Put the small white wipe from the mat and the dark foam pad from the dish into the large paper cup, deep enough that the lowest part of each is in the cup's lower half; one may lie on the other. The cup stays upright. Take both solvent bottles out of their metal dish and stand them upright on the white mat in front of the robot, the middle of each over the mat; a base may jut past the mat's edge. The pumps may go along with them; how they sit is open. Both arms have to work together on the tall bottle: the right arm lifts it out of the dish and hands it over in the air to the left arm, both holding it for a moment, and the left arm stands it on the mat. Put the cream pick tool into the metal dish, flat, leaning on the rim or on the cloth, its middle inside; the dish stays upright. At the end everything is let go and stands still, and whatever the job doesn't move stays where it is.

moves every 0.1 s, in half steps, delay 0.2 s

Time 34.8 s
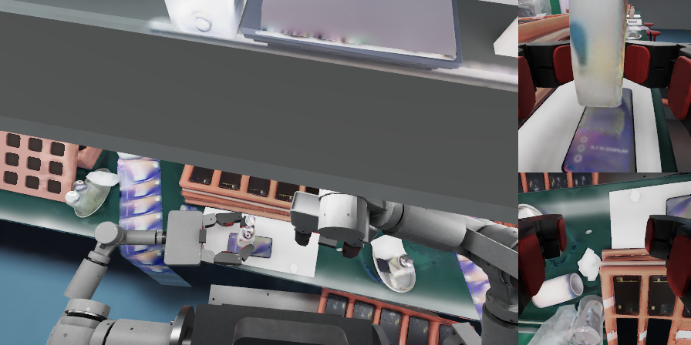C566 R548723298513599496405514529106e594631279 L496772311599513502502505400016e368749244

L475508505
L477508505500496500495
L475508507
L475508507500496500495
L473508507500494500495
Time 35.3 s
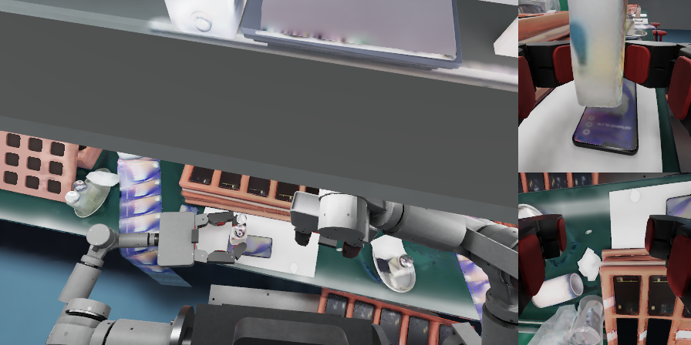C566 R548723298513599496405514529106e594631279 L490774313599513506506505400015e366748241

L473508507
L473508507500496500495
L475506507
L477506505500496500495
L477506507
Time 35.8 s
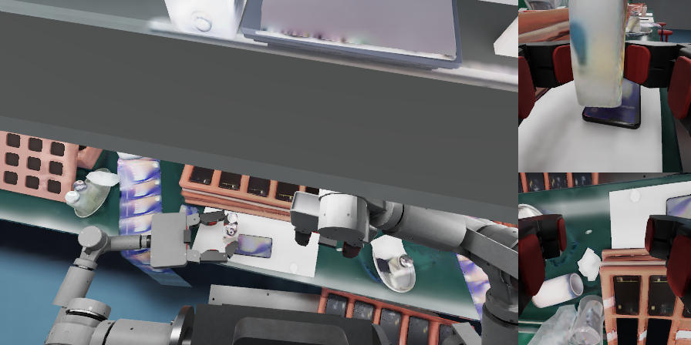C566 R548723298513599496405514529106e594631279 L483776315599513510510505401015e365747238

L475508507498496500495
L475508507500494500495
L475508507
L473508507500496500495
L473508507
